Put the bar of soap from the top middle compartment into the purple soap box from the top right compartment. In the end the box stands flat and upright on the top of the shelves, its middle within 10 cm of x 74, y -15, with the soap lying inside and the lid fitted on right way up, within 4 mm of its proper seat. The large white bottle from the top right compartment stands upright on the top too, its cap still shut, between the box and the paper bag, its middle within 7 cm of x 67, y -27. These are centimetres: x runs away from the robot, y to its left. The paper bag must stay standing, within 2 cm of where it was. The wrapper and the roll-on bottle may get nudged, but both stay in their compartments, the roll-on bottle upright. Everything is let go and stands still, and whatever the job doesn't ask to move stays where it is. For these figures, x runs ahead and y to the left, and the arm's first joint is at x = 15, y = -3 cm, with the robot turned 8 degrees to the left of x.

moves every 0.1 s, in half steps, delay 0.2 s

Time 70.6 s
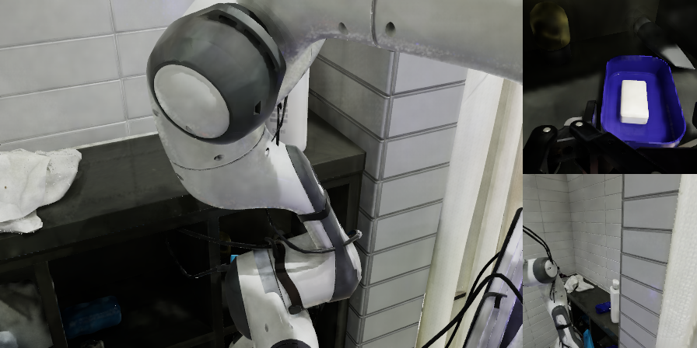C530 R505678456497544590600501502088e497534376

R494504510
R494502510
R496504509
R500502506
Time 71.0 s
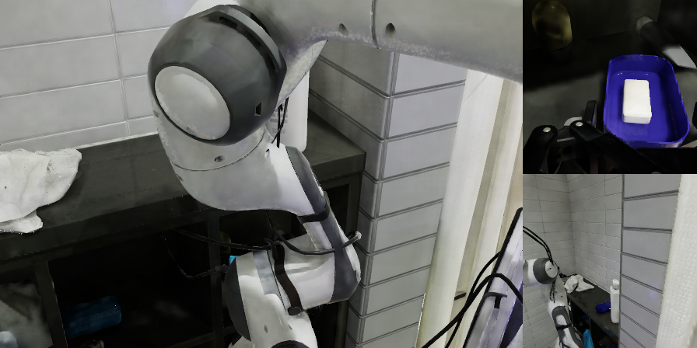C530 R504678457497543590600501503088e497535376

hold
hold
hold
R497500497
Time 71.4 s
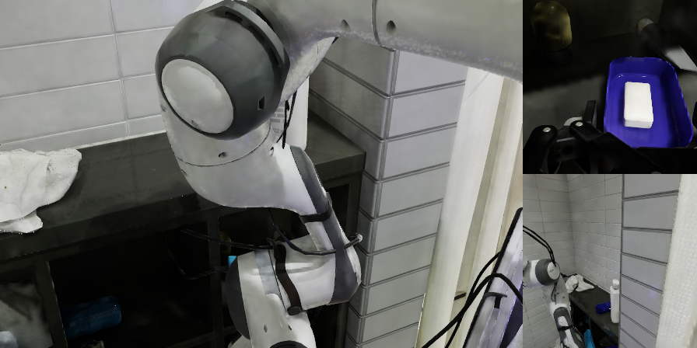C530 R504679458497543590600500503088e499535378

hold
hold
hold
hold
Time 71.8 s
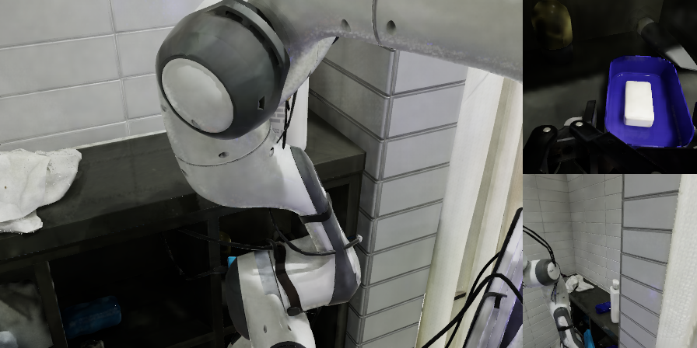C530 R504679458497543590600500503088e499535378

R498498499500500500460
R500498500500500500460
R498498499500500500460
R498498499500500500460
R501500498500500500460
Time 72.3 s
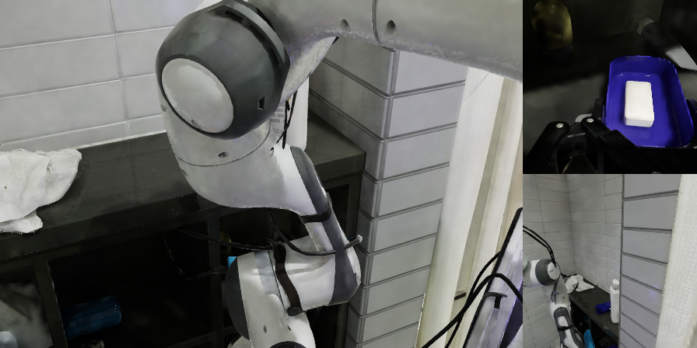C530 R504679458497543590600500503072e499535378

R501500498500500500460
R501500498500500500460
hold
hold
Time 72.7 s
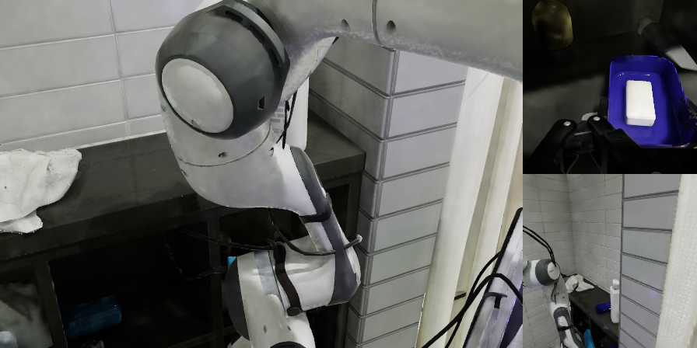C530 R504679458497543590600500503068e499535378

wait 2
R503494499
R504490500
R504482500
R504474500
R504470500
R503466499
R501456477e493450501
R499450454e487438495
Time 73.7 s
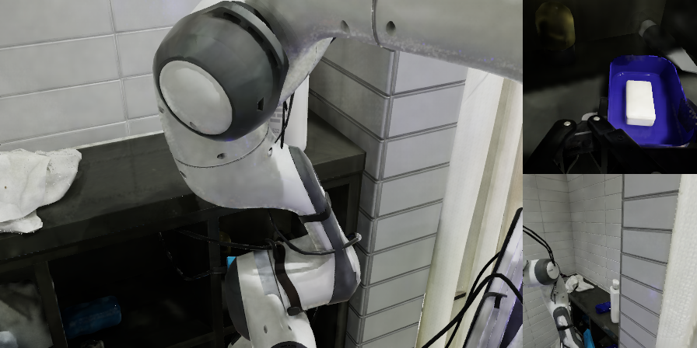C530 R504678458497542591600499504067e498534377

R494424420
R486400395
R484378379
R488394407
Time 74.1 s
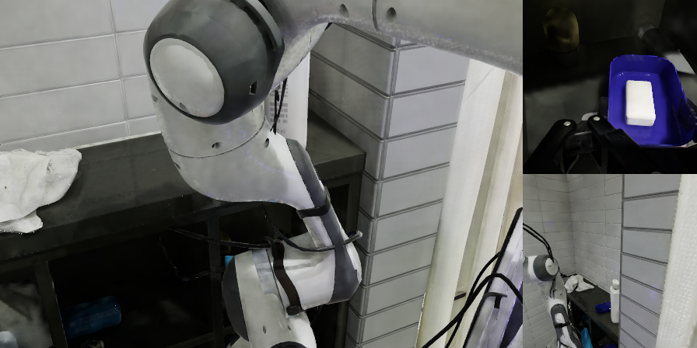C530 R503674452497543590600499504067e496529376

R491386406
R495380405
R496368393501506503490
R491354389
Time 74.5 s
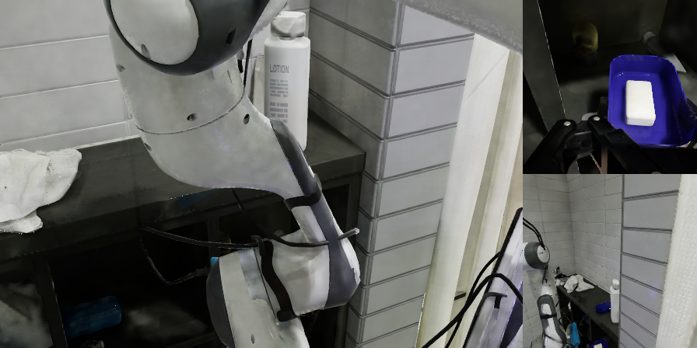C530 R499663438496543590600499505067e492516368

R493382417
R491374421
R488364433502498501490
R481346434501494498490
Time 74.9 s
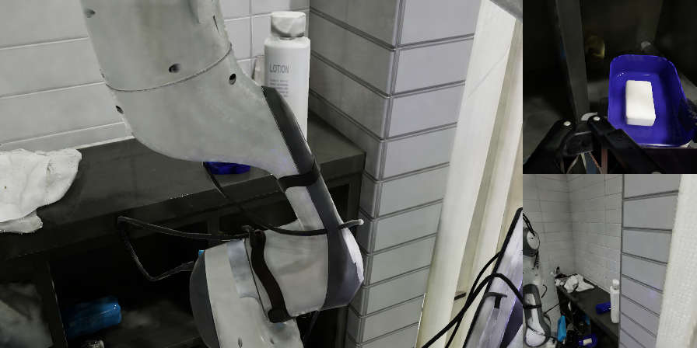C530 R497649424496543590600500504067e491501360

R474328442501488498490
R482360460501490498490
R481352467500488500490
R481350473500488500490
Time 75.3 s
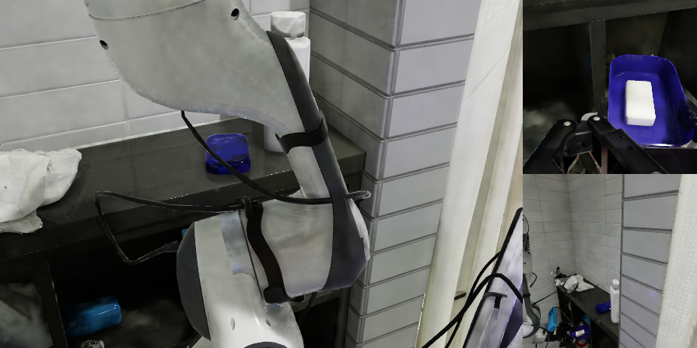C530 R492632416493543590600500508067e495486354

R473336472498484499490
R454334490498480499490
R441334506496478498490
R441372534496484500490
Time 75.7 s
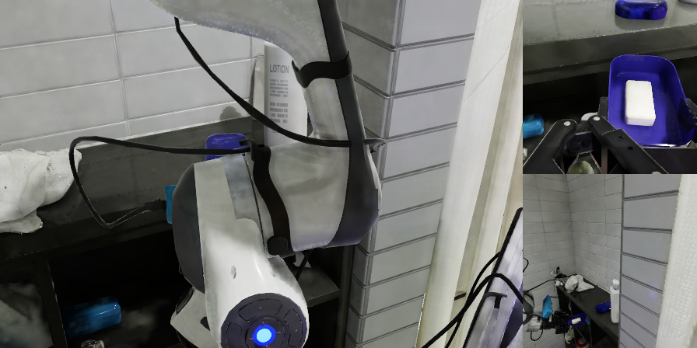C530 R487614413487541590599500514067e504469349

R447410556496490500490
R454444570496496498490
R470472559
R463492565
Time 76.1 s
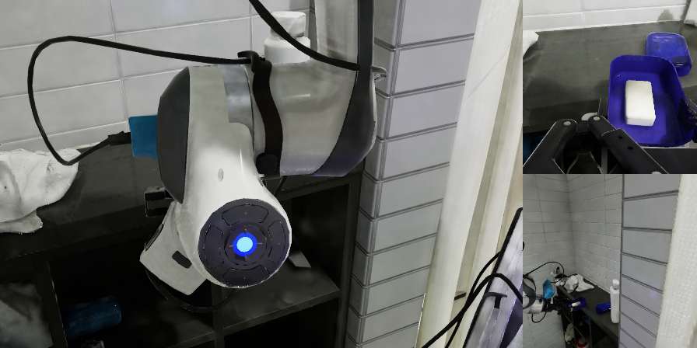C530 R477597417480541589598501521067e517456347

R456502571
R447508582
R457512573
R456516577
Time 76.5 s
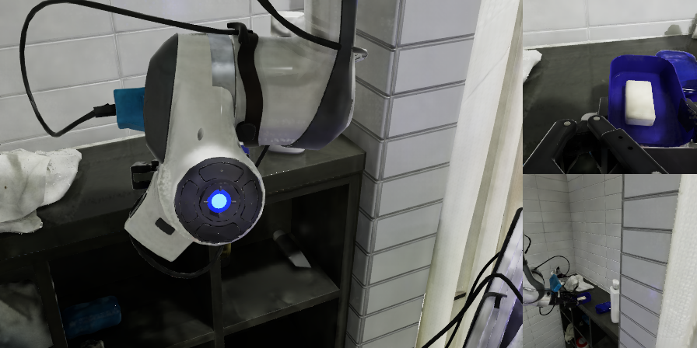C530 R472594426480541589598501521067e519455350

R453518580
R445518588
R456516573
R459522570
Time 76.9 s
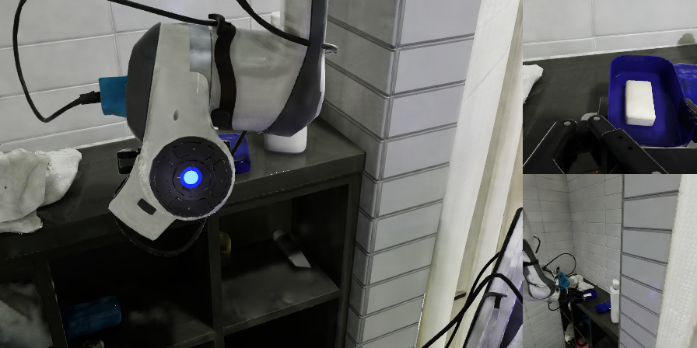C530 R466594436481541589598501521067e516459354

R462526562
R464526557
R470532546
R479536537
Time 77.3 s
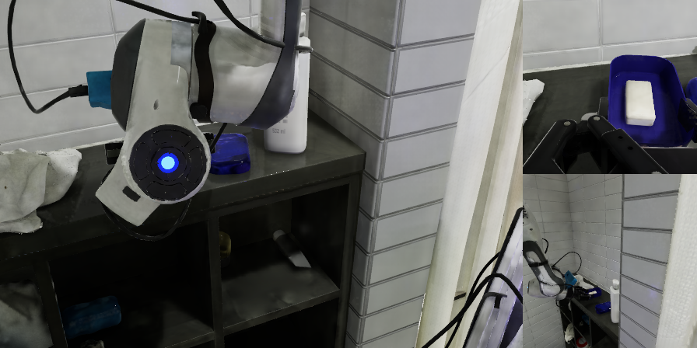C530 R461596444481541589598501521067e512463358

R484536528
R489528521
R491524518
R492520514
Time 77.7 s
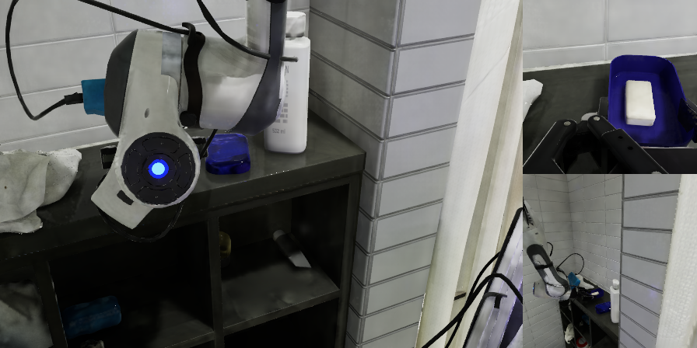C530 R458601448481541589598500521067e509468360

R495520513e503512525
R495520513e503512525
R495522513
R495516513
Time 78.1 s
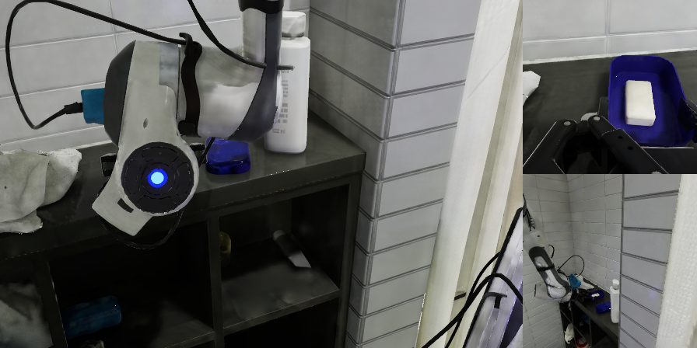C530 R458604448481542589598499521067e507470361

R493510512
R492504510
R492502510
R494502509
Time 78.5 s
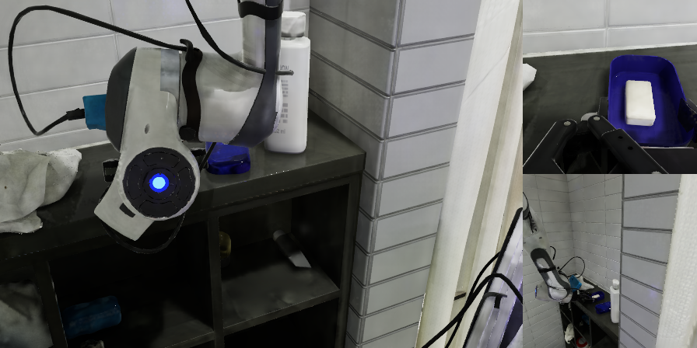C530 R458606449481542589598498521067e507471362

R494502509
R496502509
R499502508
R498502504
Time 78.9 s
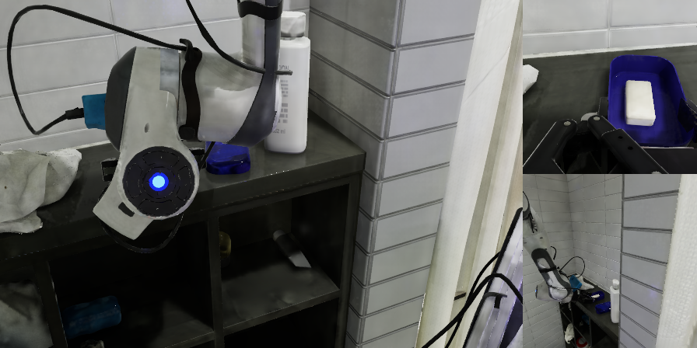C530 R457606449481542588598499522067e507471363

hold
R499502497
R500502496
R500502496
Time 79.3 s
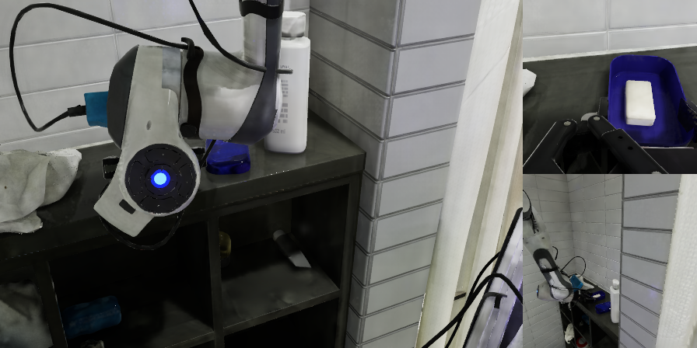C530 R457606450480542588598500522067e508472364

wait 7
R501500498498500499522
R501500498498500499522
R501500498498500499522
R500498500500500500514
R501494503502500501505
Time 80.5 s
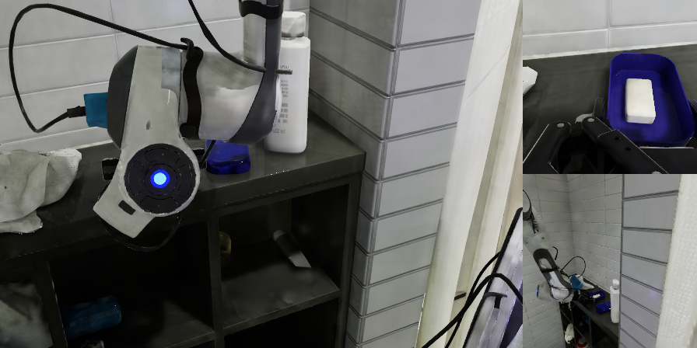C530 R457606450480543588598500522079e508472364

R501494503
R501494503
R501494503
R501494503
R501494503
R501494503
R501494503
R500474500
R500456496
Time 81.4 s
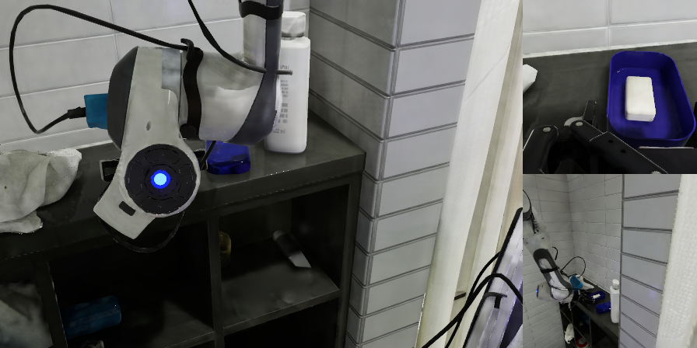C530 R457607450480543588598500522088e508472364

R518428492498502499500
R539408488494504498500
R583428493487512495500
R619456499480518492500
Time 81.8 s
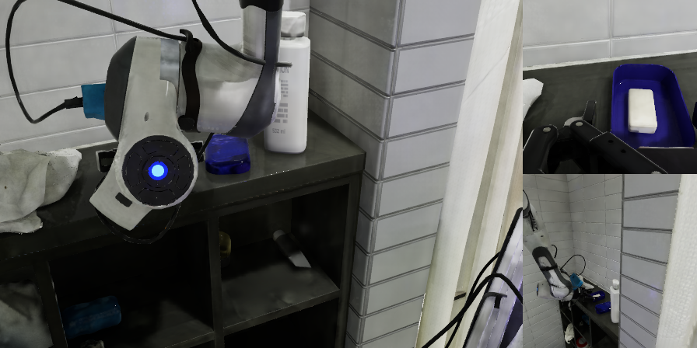C530 R456602450480542588598502522088e509469363

R641484503473522491500
R650504507471524491500
R629508507475520492500
R606506504480518492500
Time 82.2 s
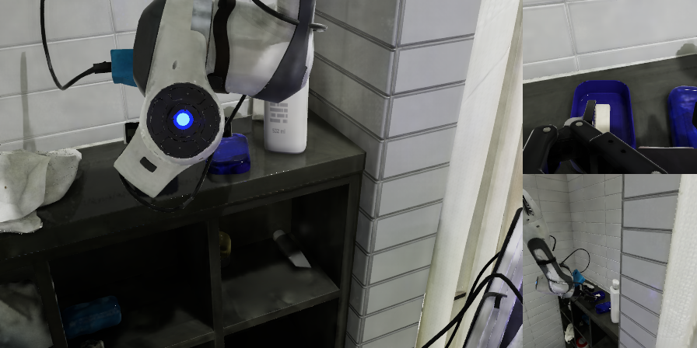C530 R470595452486548587599502515088e517461362

R564502496485510494500
R534500490489506495500
R516498487491502496500
R510498487493502495500
